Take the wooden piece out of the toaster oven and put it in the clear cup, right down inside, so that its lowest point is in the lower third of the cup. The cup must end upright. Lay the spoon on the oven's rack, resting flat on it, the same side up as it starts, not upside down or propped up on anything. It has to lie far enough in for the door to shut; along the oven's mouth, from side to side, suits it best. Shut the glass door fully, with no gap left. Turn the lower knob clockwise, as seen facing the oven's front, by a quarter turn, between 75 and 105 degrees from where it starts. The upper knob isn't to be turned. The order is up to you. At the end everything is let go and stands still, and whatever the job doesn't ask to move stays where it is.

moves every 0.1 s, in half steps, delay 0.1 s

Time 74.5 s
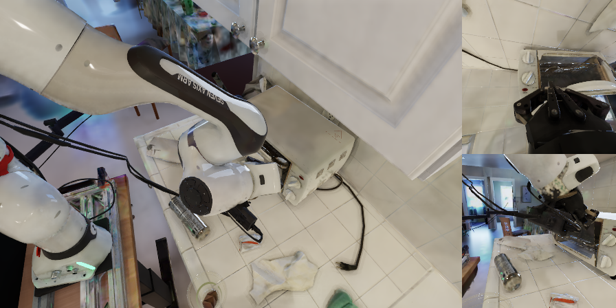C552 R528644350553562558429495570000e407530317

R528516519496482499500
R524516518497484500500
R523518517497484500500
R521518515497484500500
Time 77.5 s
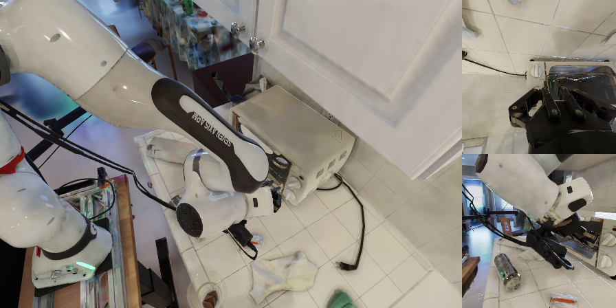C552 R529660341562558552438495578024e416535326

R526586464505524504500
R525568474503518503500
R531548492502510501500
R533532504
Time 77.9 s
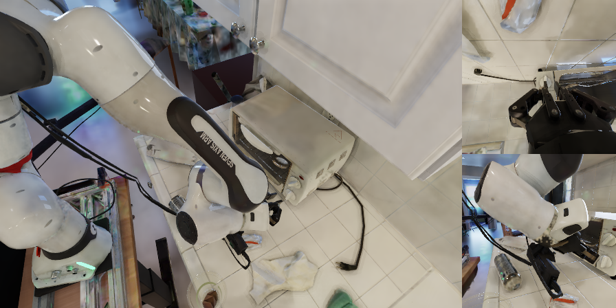C552 R532668337566558547447493584024e421540332

R535520514
R534516516
R522516511505504504500
R518518507503504505500
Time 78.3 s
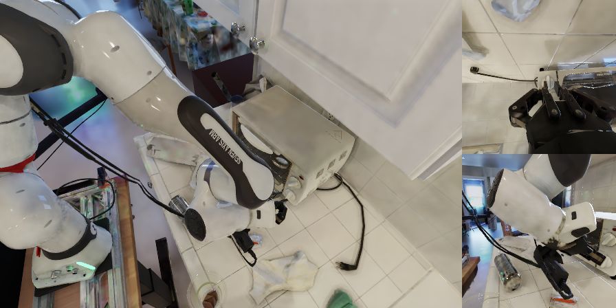C552 R537669339567557547446495584024e424542335

R515520505503504505500
R515520505503504505500
R513520506503504505500
R515520507503504505500
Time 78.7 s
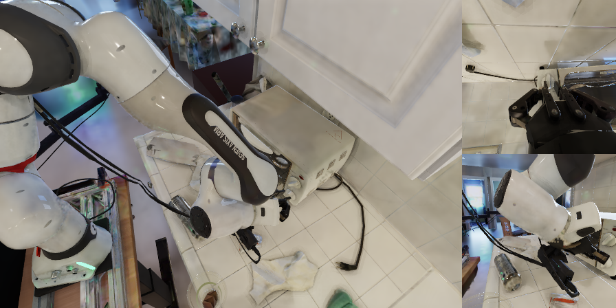C552 R539668341567557547446494584024e425543337

R515520507503504505500
R510520503503504505500
R506520500502506507500
R503520497500506506500
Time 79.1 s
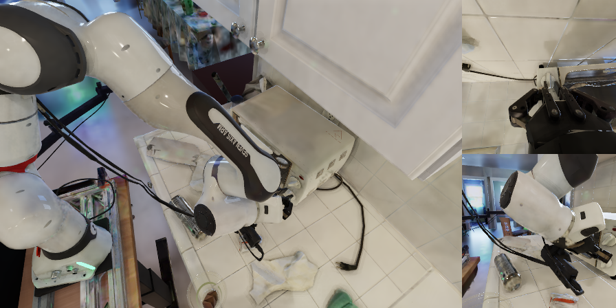C552 R541668342567557548446494584024e426544338

R501520496500506506500
R500520494500504506500
R498520493500504506500
R498518496500504506500
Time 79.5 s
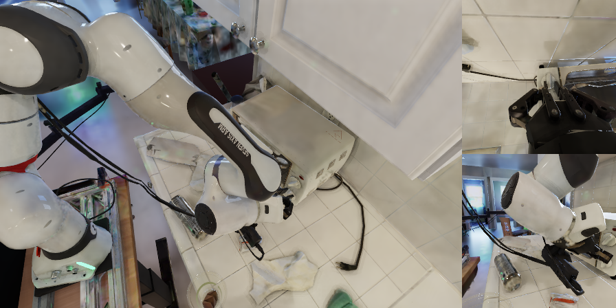C552 R541669342567558547447493584024e426545338

R500512497
R501506498
hold
hold
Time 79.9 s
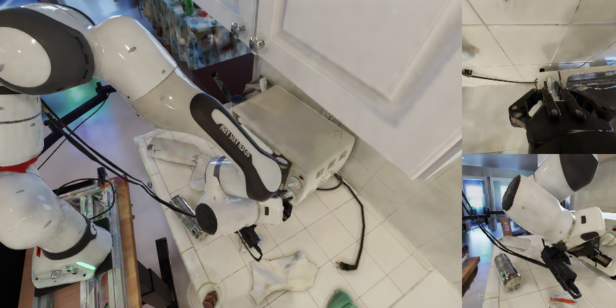C552 R541671342566559546448492585024e427546339

hold
hold
hold
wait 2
R499498502501500498476
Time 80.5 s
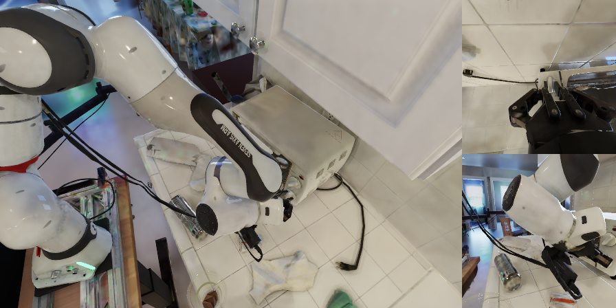C552 R541671342567559546448492585024e427546339

R499498502501500498476
R499498502501498498480
R497498500500498500489
R497498500500498500491
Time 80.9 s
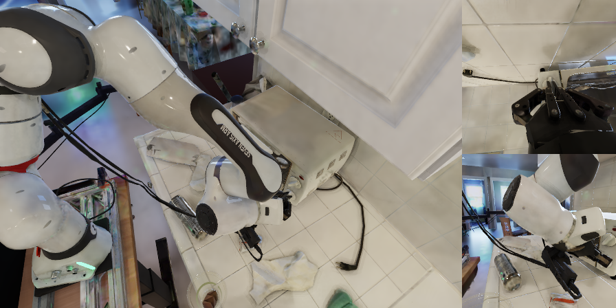C552 R541671342567559546448492585010e427546339

R497498500500498500491
R497498500500498500491
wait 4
R497498500512506508491
R497498500524512515491
R497498500536520523491
R496498499542522525491
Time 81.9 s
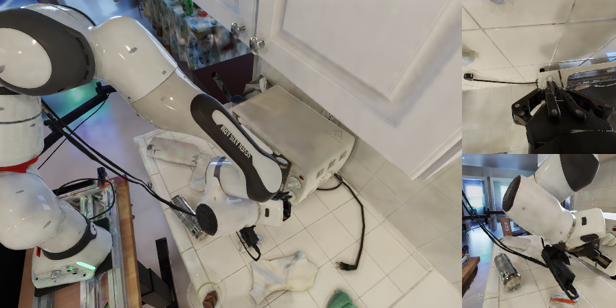C552 R541671342567558547454483587010e428546338

R496498499545522528490
R494498500545524528490
R494498500546524526490
R494496500546526526490
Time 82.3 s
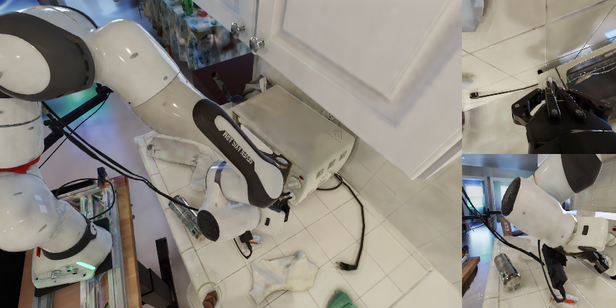C552 R541671342566556550468460586011e429546336

R494496500547526525490
R496496502547526525490
R496496502549528523490
R496494502549530523490
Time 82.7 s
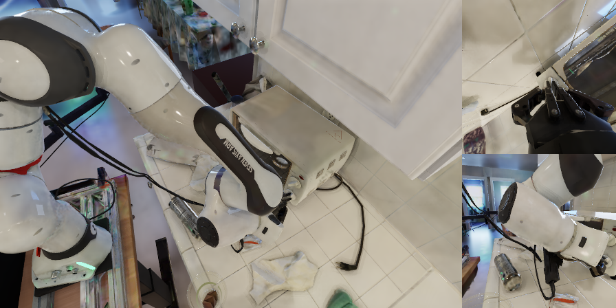C552 R541671342566553553485440578011e430546334

R497494500548532520490
R499494502550532519490
R499494502549532516490
R499494502548534515490
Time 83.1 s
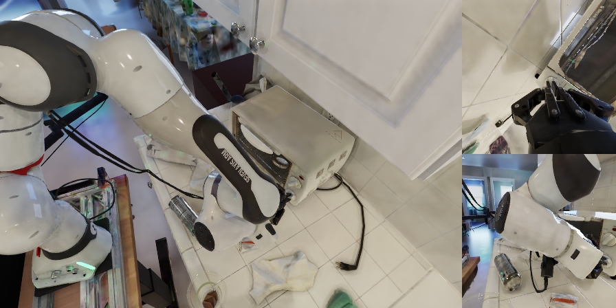C552 R541671342569548554503423564012e431546332

R500492503546536513490
R500492503546536513490
R499492502544538514490
R500492500542538515490
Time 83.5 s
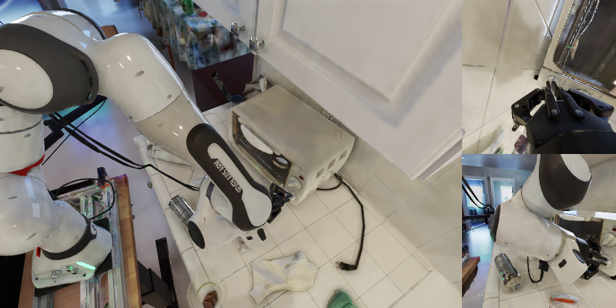C552 R541671342576542550519413545012e431546331

R500492500540540515490
R498492499537542518490
R500492500525530514490
R500492500516518509490
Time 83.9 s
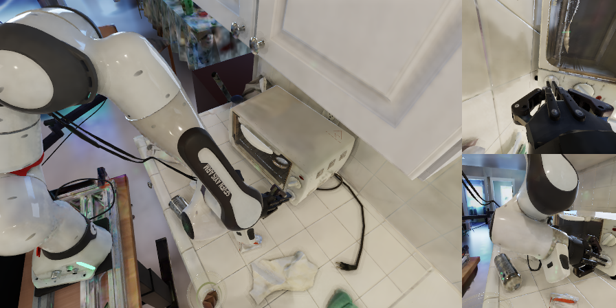C552 R541671341581541541533409525011e430545331

R502492501509508505490
R502494501506504502490
R502494501
R502494501
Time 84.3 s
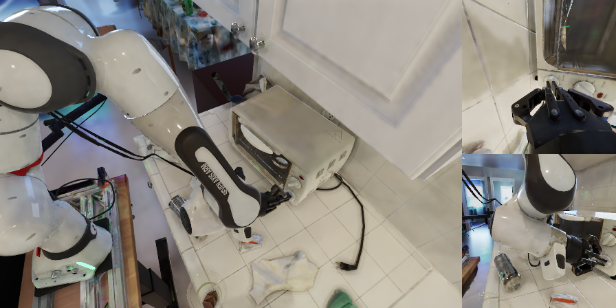C552 R541671341582541540535409521011e430544331

R502494501
R502494501
R502494501
R502494501
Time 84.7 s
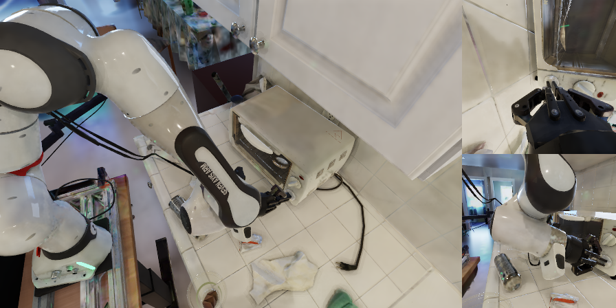C552 R541671341582541540536409520011e430544331

R502494501
R502494501
R502494501
R498494499
R494494498
R493492496501500498516
R490492494501500498516
R485488490501500498516
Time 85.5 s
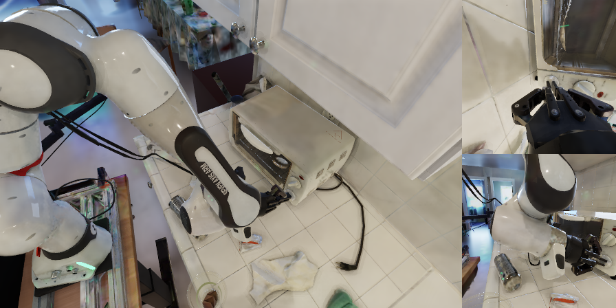C552 R541670341582541540536409520019e429544331

R476492485500500500507
R463484476
R449476467
R437464462
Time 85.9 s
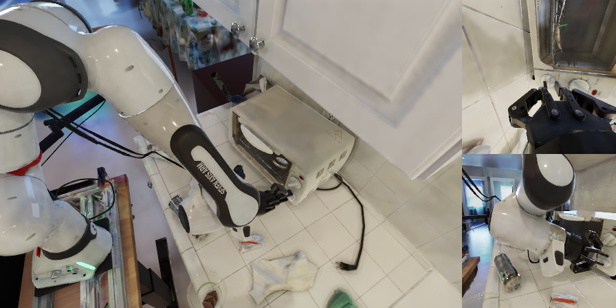C552 R540667340583540539536408518026e427542329

R429460463
R422454468494494500500
R421450472494494500500
R422444478496494499540
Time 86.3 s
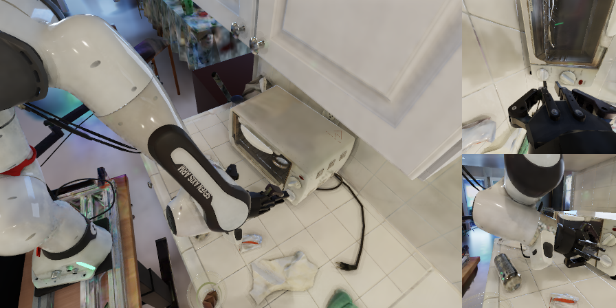C552 R534660335583540538536408517026e419536323

R422442483496492499540
R435460490496492499540
R450480494496492499540
R463498497494492500540
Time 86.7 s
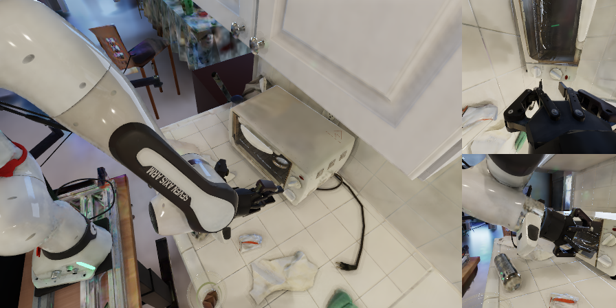C552 R528651334584539538536408516055e410531316

R470512498493492499533
R476518498492492501524
R479520497492492501516
R484516497494494500507
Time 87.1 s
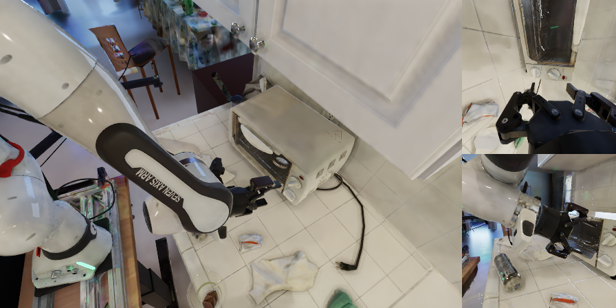C552 R525652333583540539536408518088e408530314

R491508498
hold
hold
R503498503
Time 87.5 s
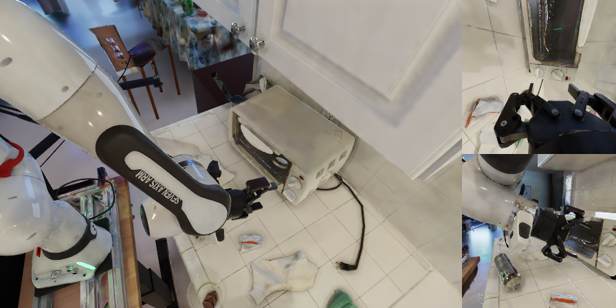C552 R524653333582541539536409520088e408530314

hold
hold
hold
hold
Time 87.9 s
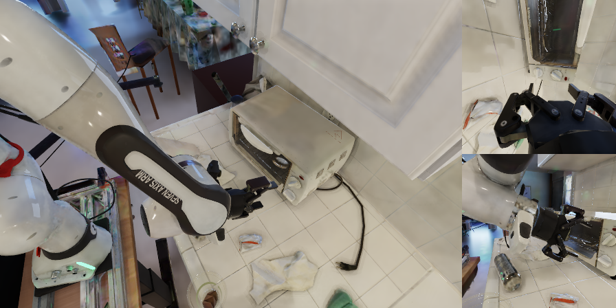C552 R524652333582541540535409520088e408530314

hold
hold
hold
hold
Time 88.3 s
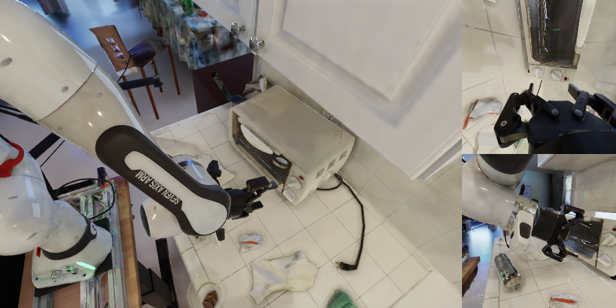C552 R524652333582540540535409520088e408530314

hold
hold
hold
hold
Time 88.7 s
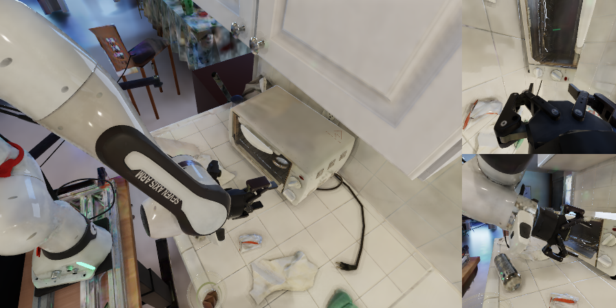C552 R524652333582540540535409520088e408530314

hold
hold
hold
hold
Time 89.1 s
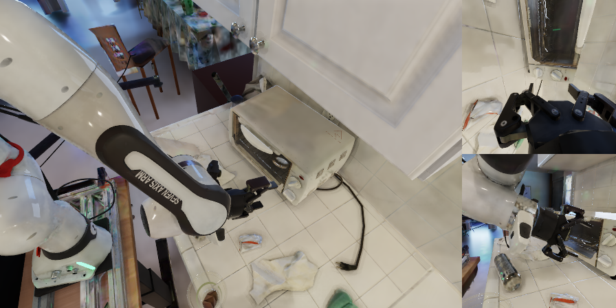C552 R524652333582540540535409520088e408530314

done
